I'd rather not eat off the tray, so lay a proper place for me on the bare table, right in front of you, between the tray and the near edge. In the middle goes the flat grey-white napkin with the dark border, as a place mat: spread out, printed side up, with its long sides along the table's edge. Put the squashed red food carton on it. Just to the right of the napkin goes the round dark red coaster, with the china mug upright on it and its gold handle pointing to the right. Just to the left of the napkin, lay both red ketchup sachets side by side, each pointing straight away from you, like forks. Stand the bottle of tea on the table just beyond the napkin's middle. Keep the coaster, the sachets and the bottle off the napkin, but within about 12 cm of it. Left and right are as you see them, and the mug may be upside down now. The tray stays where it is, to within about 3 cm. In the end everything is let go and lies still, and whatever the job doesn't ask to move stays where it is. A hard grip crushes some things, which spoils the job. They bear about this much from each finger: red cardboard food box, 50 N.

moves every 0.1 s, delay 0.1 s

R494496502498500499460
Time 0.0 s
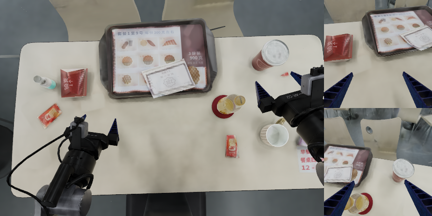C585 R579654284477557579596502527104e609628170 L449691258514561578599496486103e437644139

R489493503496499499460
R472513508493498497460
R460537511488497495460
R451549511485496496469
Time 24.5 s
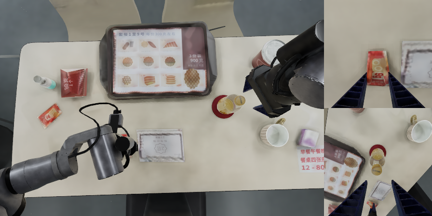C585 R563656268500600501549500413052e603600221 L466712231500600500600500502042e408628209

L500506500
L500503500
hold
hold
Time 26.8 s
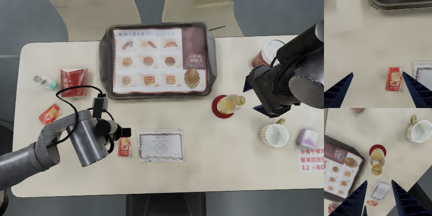C585 R563656268500600501549500413051e603600221 L452704248496599509600504501103e402620211

L456489555509500504500e493490500
L455489555509500504500e495493500
L455490554509500504500
L455490553509500504500
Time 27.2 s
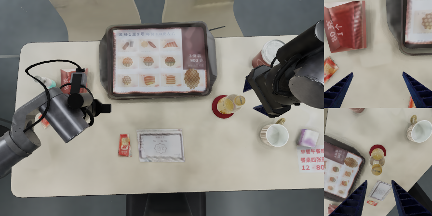C585 R563656268500600501549500413051e603600221 L435700271491597522600509500103e399615212

L456489552508500503500
L465491541506500503500
L474493530505499502500
L488497515503499501500
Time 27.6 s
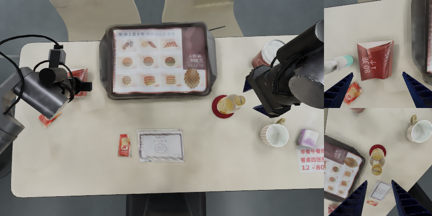C585 R563656268500600501549500413051e603600221 L420697289487594532599513500103e399612214

L496499505
hold
hold
hold
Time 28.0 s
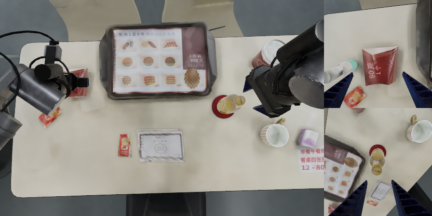C585 R563656268500600501549500413051e603600221 L418696292487593534599514501103e400612215

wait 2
L499513500
L499527500
L498534496
L497531496
L497523497
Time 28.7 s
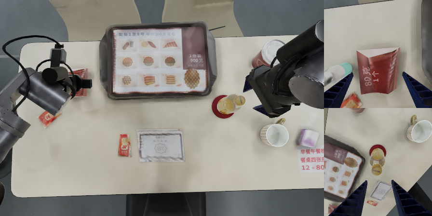C585 R563656268500600501549500413051e603600221 L418704292487593534599514501103e402615215

L498517497
L498511498
L499509498
L499505498
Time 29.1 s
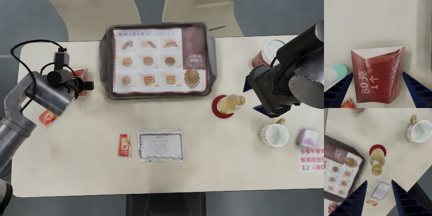C585 R563656268500600501549500413051e603600221 L418711292487593534599514501103e404619215

L500502498
hold
hold
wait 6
L500501500500499500478
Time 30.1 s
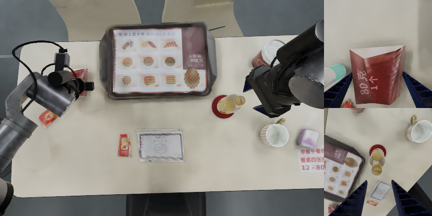C585 R563656268500600501549500413051e603600221 L418712292487593534599514501103e404619215

L500501500500499500478
L500500500500500500487
L501500500500500500494
L501500500500500500494
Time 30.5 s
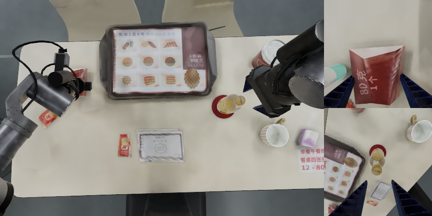C585 R563656268500600501549500413051e603600221 L417712292486593534599514502087e404619215

L501500500500500500494
L501500500500500500504
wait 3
L501489499
L501477499
L514465492500509500500
L531459484501517499500
L547476473501525499500
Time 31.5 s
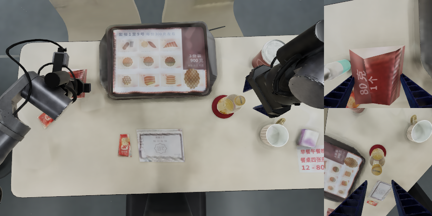C585 R563656268500600501549500413051e603600221 L419705289487593533599515497087e401615214

L553493467500528499500
L556503462499529499500
L554502465501529500500e499509491
L554503464500530500500e502511493
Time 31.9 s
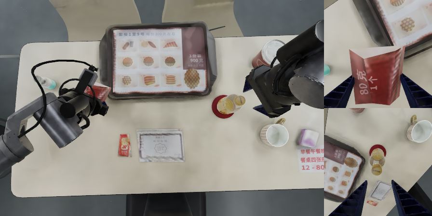C585 R563656268500600501549500413051e603600221 L442699275503593536589514456087e396613209

L555503462499529499500
L554502464500529499500
L555502464500529499500
L555501465501529499500
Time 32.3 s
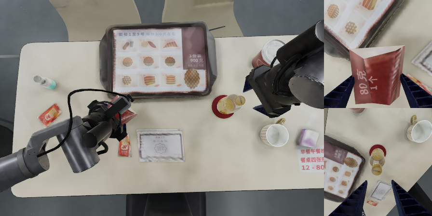C585 R563656268500600501549500413051e603600221 L464701259518594530562513423087e398617209

L554502465501529500500
L554503464500529500500
L554502465500529499500e526518511
L546505470500524500500e525518508
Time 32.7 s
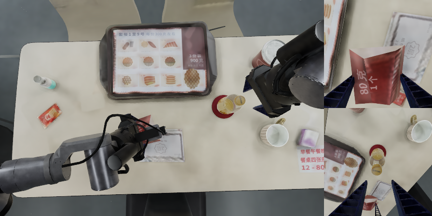C585 R563656268500600501549500413051e603600221 L486702243529593521525513404087e406623213

L538508475500520500500
L522514486500512500500
L511517494500506500500
L502516499
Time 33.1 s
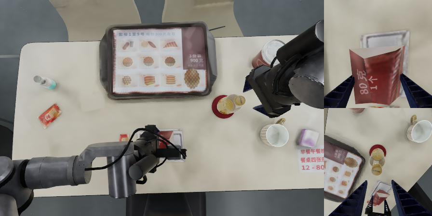C585 R563656268500600501549500413051e603600221 L499705234534593513501513401087e414628215

L500513500
L499509502
L500507501
L500503502
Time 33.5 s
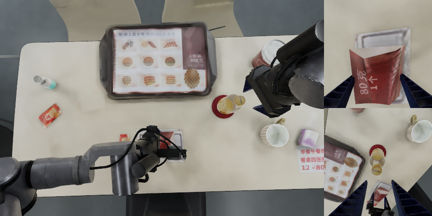C585 R563656268500600501549500413051e603600221 L500711233534593512499513401087e416630215

hold
hold
hold
L500500501500500500517
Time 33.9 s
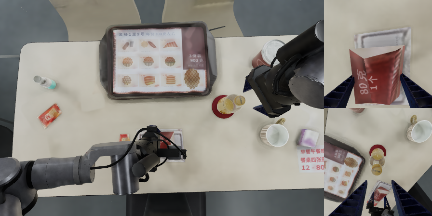C585 R563656268500600501549500413051e603600221 L500711233534593512499513401087e416630214

L500500501500499500517
L500500501500499500511
hold
hold
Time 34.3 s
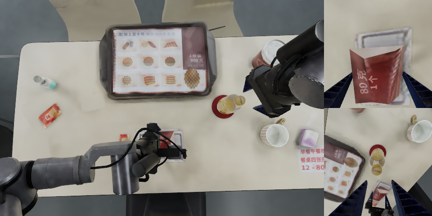C585 R563656268500600501549500413051e603600221 L500711234534593512500513401103e416630215

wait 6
L499486500
L499472500
L489455505501498501500
L477445507500496503500
L457462513499492505500
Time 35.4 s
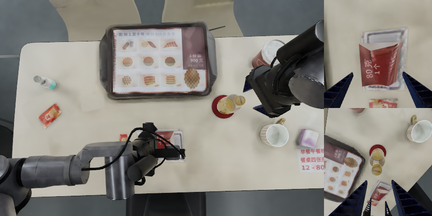C585 R563656268500600501549500413051e603600221 L496699234531594512503512401103e412625216

L443482516499489507500
L433501515497487509500e469483482
L435509515496487508500e474487480
L433514515495486509500
